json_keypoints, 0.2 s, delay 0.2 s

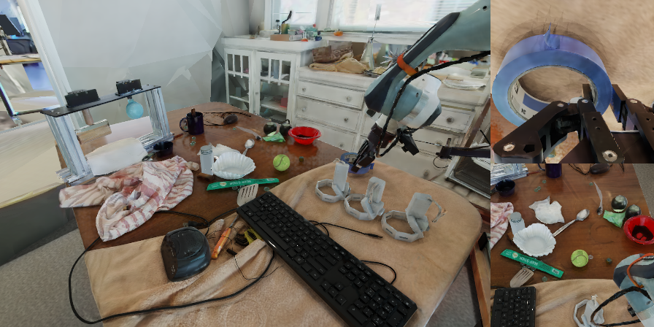R 457 -333 48, 36 9 -93, -20 98 1, 20. Camera 372 515 522, 47 -72 -51, -84 -54 -2
{"arm": {"points": [413.4, -343.0, 159.8, 460.7, -352.3, 48.1, 452.4, -312.9, 48.6]}}

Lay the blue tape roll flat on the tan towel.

{"arm": {"points": [397.3, -334.9, 150.3, 443.6, -334.7, 39.1, 439.2, -315.2, 39.2]}}
